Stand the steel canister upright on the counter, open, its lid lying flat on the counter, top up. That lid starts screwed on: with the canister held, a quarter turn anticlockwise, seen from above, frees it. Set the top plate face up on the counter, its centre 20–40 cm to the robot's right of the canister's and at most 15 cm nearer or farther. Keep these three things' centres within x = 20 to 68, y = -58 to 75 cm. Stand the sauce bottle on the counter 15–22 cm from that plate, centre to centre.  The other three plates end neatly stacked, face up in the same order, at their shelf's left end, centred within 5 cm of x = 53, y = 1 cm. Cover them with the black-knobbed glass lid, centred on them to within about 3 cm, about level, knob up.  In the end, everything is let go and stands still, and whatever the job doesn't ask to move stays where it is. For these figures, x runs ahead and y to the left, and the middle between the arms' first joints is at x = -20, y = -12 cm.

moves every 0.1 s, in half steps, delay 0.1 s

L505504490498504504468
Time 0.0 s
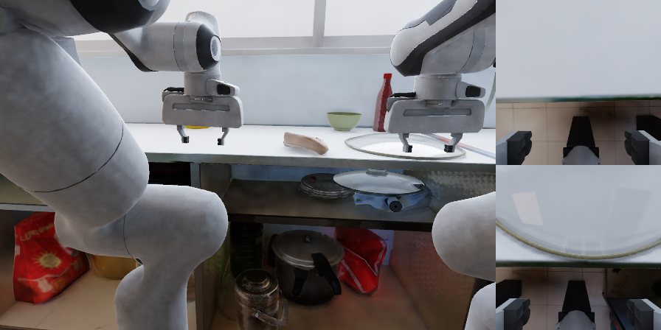C515 R604539418502600497600498491079e592478300 L470538434497600500599503487079e455478315

L513508481497508508468
L525518458491518519484
L533528435486526527506
L547542406479538540500
L553550386477544546500
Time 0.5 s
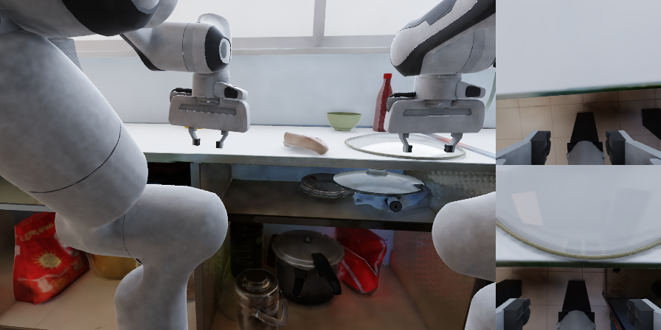C515 R604539418502600497600498491079e592478300 L474540430489599496597510479046e455478314

L562568373476556552500
L568582368474562554500
L567604382476568550500
L566622399475572546500
L564642421475574538500
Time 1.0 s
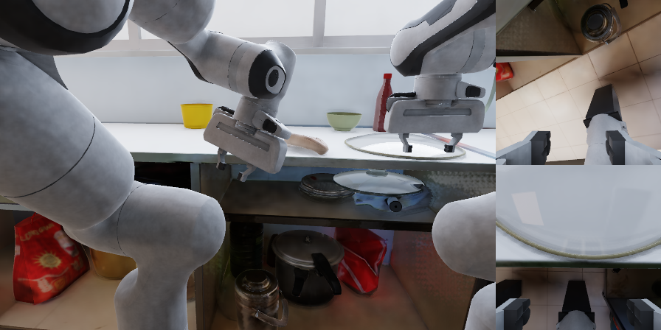C515 R604539418502600497600498491079e592478300 L490553408459591491577530444046e453479313

L568658443474576532500
L573672456474578526500
L577682462472578524500
L583686461470578524500
L587688459468578525500
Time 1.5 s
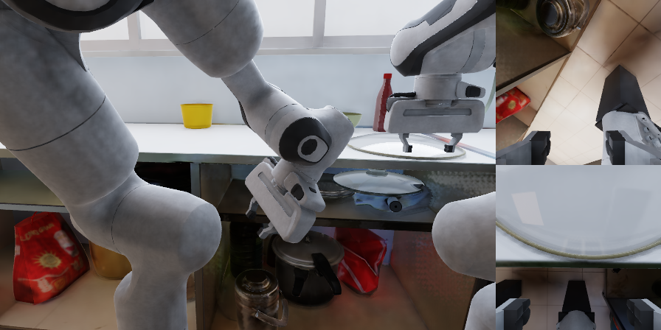C515 R604539418502600497600498491079e592478300 L503580397442581506536532413046e459474327

L586686465474570524500
L584684469480564526500
L571676490494548527500
L561672505506536528500
L536662529527520532500
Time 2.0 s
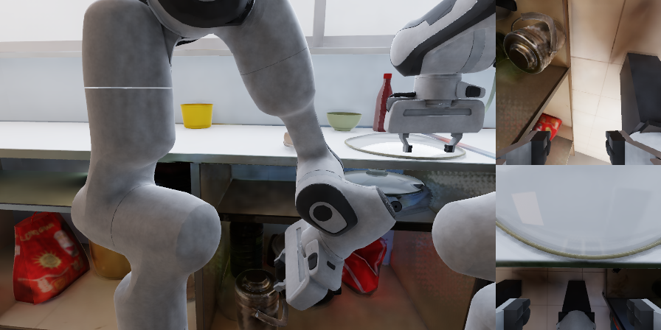C515 R604539418502600497600498491079e592478300 L515608394436571529488528405046e482474362

L514650553545510537500
L500642572561506537500
L492638583573506536500
L493640587574512528500
L497644585574520522500
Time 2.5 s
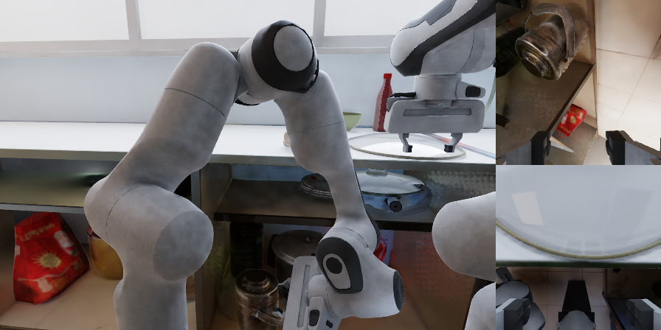C515 R604539418502600497600498491079e592478300 L516632405428546552473551418046e508498389

L506648576565530513500
L513648569559538507500
L519640559548544502500
L522630550540546499500
L523610540532542498500
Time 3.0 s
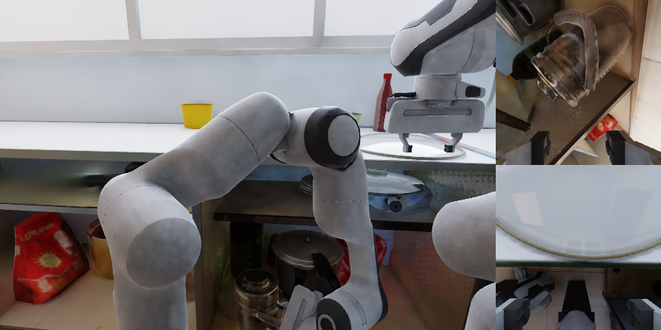C515 R604539418502600497600498491079e592478300 L516656418439520577457574447046e527528390

L523594534528538498500
L518572529524530498500
L516554525520524498500
L511534517514516499500
L509518511510512499500
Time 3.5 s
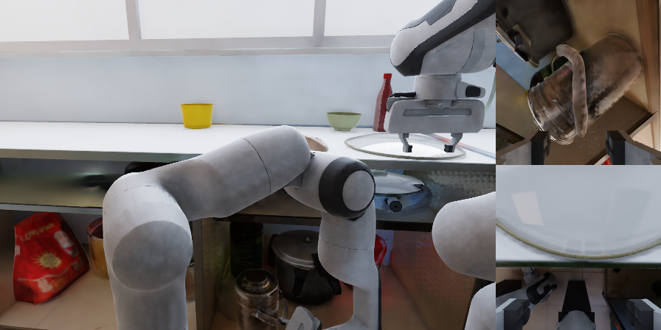C515 R604539418502600497600498491079e592478300 L518671423456511589450580466046e534546385

L507508508508508499500
L504502506506506500500
L504502504506506502500
L502502504506506502500
L500502502506504502500
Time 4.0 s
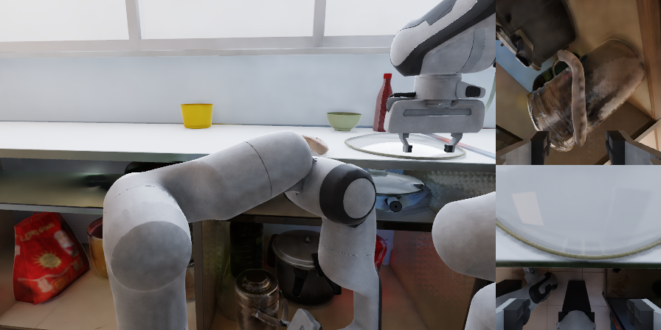C515 R604539418502600497600498491079e592478300 L519672424458509590450581468046e534549384

hold
hold
hold
hold
hold
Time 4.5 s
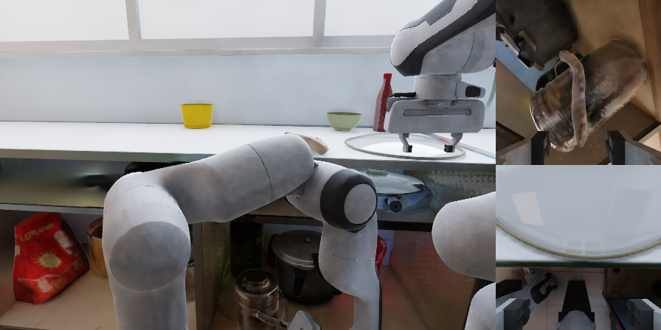C515 R604539418502600497600498491079e592478300 L519673424459507591449581471046e534550384

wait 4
L493500513502504500500
L486500523506510500500
L475500538510516499500
L466502547512520499500
L466502547510518499500
L469502543508514499500
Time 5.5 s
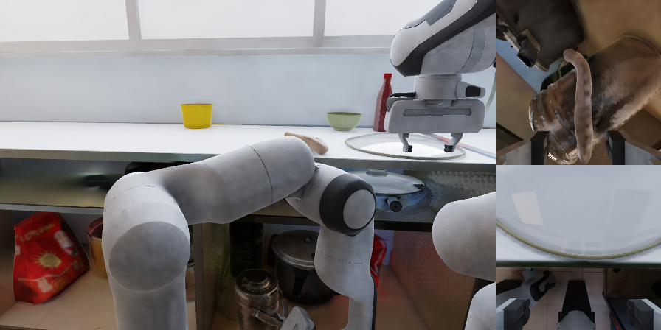C515 R604539418502600497600498491079e592478300 L517673430466503594448583479046e534552384

L477500542504508500500
L481498542
L483500541
L483504541
L486508527
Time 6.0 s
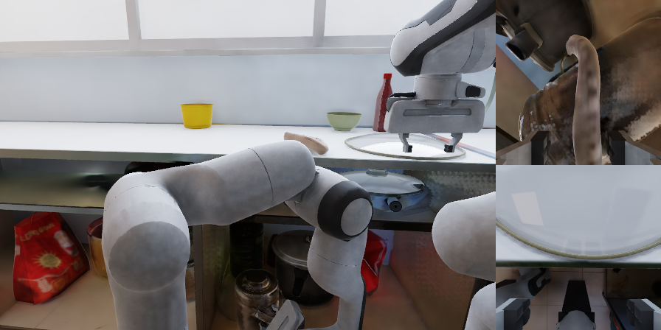C515 R604539418502600497600498491079e592478300 L513672439471497596446583486046e534554385

L489510517494498496500
L492512507494498496460
L494512504494498496460
L494510504494498496468
L494508504494498498481
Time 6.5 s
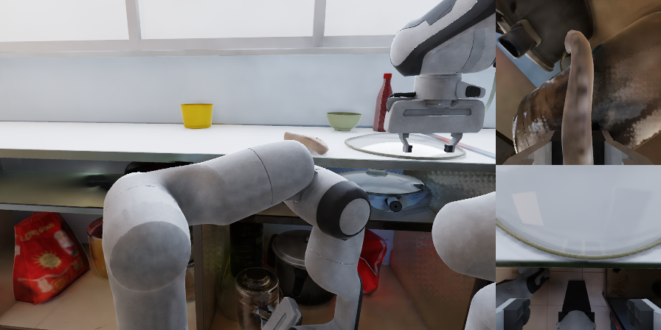C515 R604539418502600497600498491079e592478300 L512672441471498596446583486019e533554386

L494506504494498498481
L494506504496498498481
L489496493498494500490
L487488483500490502490
L481474465502484504490
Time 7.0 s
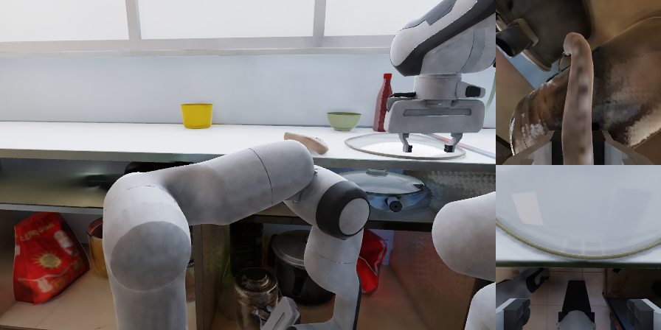C515 R604539418502600497600498491079e592478300 L511673442471499596448584484019e533554387

L472462448504478504490
L471444434506476506490
L472428428508476505490
L480404423508480505490
L488384423508484505490
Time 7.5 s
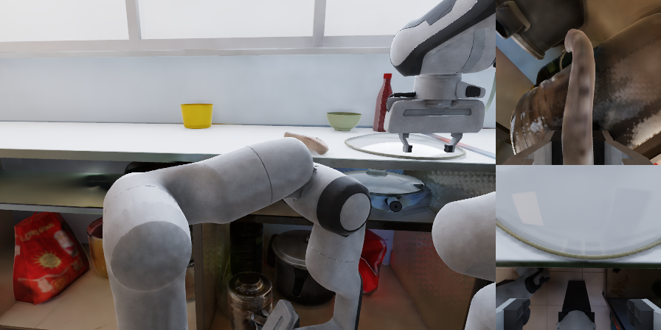C515 R604539418502600497600498491079e592478300 L507672434460500592450583478019e533551386

L493372430510490505490
L495366440512492505490
L496376452512496505490
L495390462514496505490
L494410472515498507490
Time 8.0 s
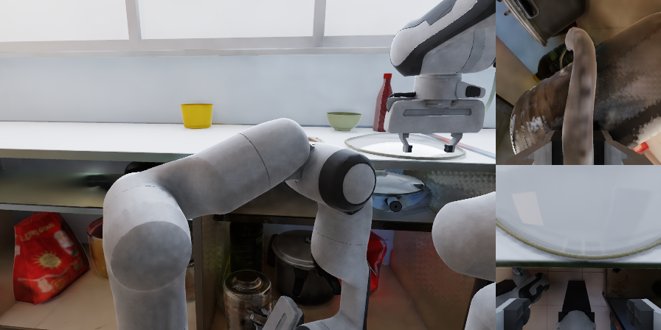C515 R604539418502600497600498491079e592478300 L507660424454502589451583473019e533541385

L492428481515500507490
L495440484515500507490
L495446486515500507490
L497446488515500507490
L499446488515500507490
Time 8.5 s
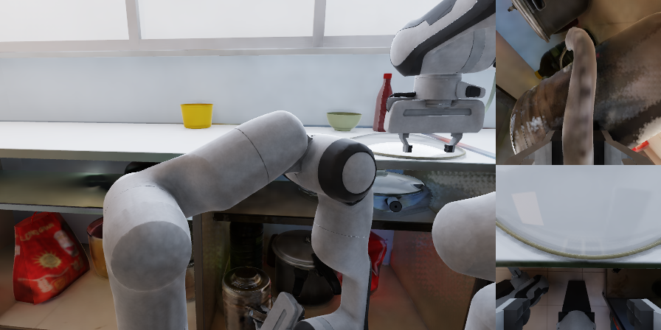C515 R604539418502600497600498491079e592478300 L506657423454501589451583473019e533536384

L501452490512502505490
L503464492508502503490
L504478496
L500490500
hold
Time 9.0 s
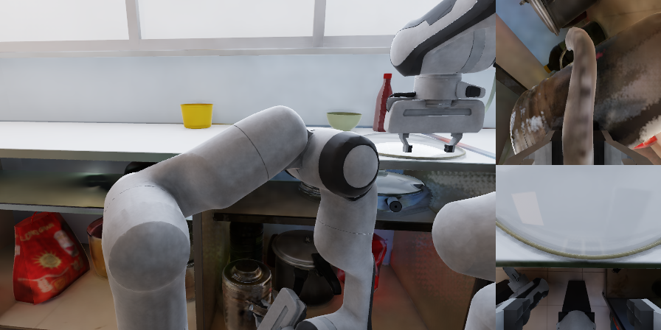C515 R604539418502600497600498491079e592478300 L506650421454495589449583478019e533534382

L496504504
L496506504
L498506504
L498506504
L498506504
L498506504
L498506502
L500506502
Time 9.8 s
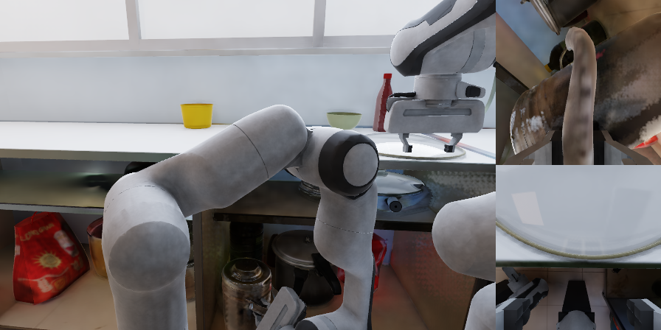C515 R604539418502600497600498491079e592478300 L506649421454495589449583478019e533533382

L502506502
L502506500
L502506500
L504492496
L503476492502498500490
L507442481502494500490
L508408473504490502490
L511360459504484502490
L514324451504482502490
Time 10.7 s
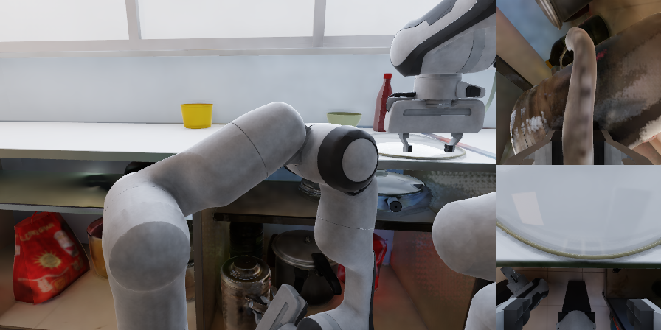C515 R604539418502600497600498491079e592478300 L506645420451493587450584478019e532529382

L514300447502480502490
L512288445502480502490
L502284446502478502490
L492286446502478502490
L478292448500474504490
